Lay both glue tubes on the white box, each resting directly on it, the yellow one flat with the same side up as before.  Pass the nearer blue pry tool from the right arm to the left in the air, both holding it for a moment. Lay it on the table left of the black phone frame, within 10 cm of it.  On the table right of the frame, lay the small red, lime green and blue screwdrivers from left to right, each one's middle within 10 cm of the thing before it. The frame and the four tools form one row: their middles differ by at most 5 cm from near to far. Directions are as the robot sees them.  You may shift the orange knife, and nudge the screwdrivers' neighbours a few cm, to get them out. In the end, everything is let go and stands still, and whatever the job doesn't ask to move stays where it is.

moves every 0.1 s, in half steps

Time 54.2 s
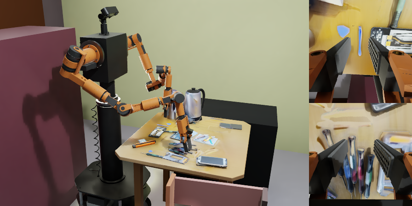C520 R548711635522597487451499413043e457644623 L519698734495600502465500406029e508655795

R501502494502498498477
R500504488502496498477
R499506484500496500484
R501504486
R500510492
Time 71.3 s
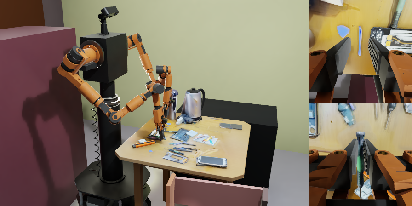C520 R511708669516599493462500408009e442658630 L519698734495600502465500406029e508655795

R502504545e506498532
R500500508
hold
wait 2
R500506502
R500514500
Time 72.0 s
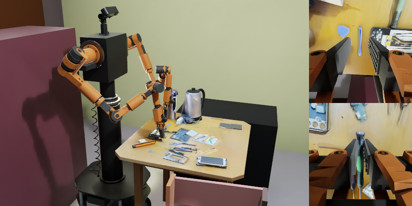C520 R511709673517598493462500407009e442658634 L519698734495600502465500406029e508655795

R500510500
R500508500
R500510500
R500510500
R500510500
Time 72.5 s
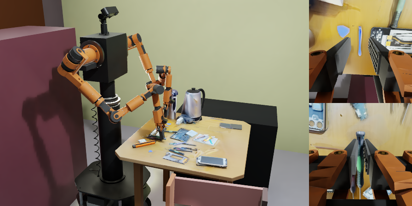C520 R511711673517598493462500407009e441659634 L519698734495600502465500406029e508655795

R500508500
R500508500
R500508500
R500506500e504498491
R500506500e504496489
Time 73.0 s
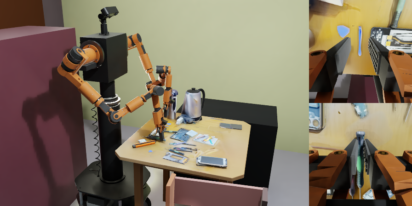C520 R511714673516598493462500407009e441659633 L519698734495600502465500406029e508655795

R500506500
R500504500
R500504500
R500506500
R500504500
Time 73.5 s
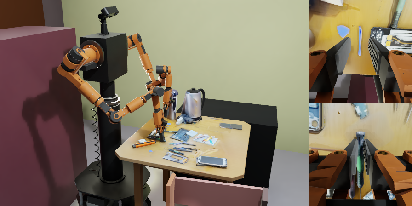C520 R511715673517598493462500407009e441659633 L519698734495600502465500406029e508655795

R500504500
R500506500
R500506500
R500504500
R500504500
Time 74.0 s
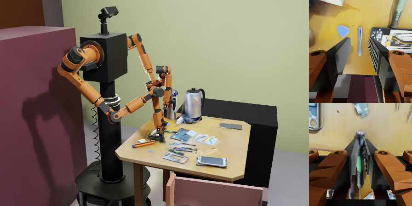C520 R511716673517598493462500407009e441659633 L519698734495600502465500406029e508655795

R500504500502500502492
hold
hold
hold
hold
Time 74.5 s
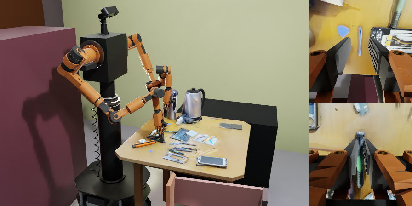C520 R510717673515599493462500407009e441659633 L519698734495600502465500406029e508655795

R500500500500500500534
R500500500500500500534
R500500500500500500529
R500500500500500500510
hold
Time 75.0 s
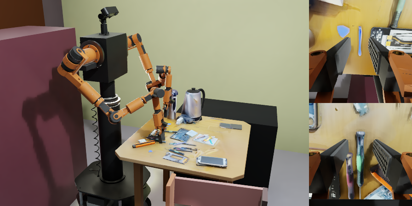C520 R510717673515599493462500407041e441659633 L519698734495600502465500406029e508655795

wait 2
R500492500
R500482500
R502462500
R500444500
R516444489499494496500
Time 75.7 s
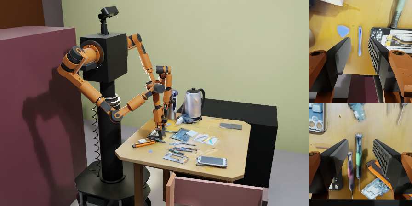C520 R511708672516598493463500407041e444657632 L519698734495600502465500406029e508655795

R534450482497490493500
R523472488499494496500
R507492495
hold
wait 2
R511502498e504496501
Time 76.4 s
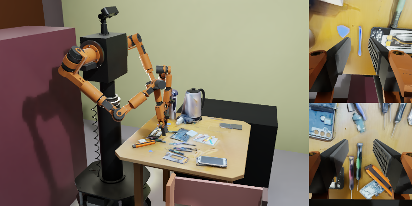C520 R515703670519598493467500406041e448654630 L519698734495600502465500406029e508655795

R537508489500498500500e515488497
R570516475500494498500e528476491
R597520461500492498500e539466489
R611522450499494496500e545458488
R616520439499494494500e545454488
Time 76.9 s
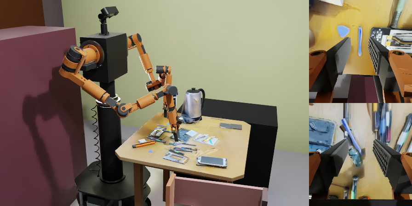C520 R537708660521598494472500404041e455647628 L519698734495600502465500406029e508655795

R608516433497494493500e543454488
R594512434497496493500e538456491
R572506444e530464493
R543502465e519478497
R517500487e506492499
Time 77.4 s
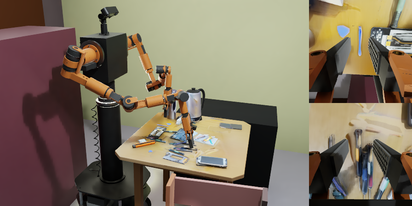C520 R555711647524597493475500403041e463638626 L519698734495600502465500406029e508655795

hold
hold
hold
hold
R500500498498500498480
R502500498498500498480
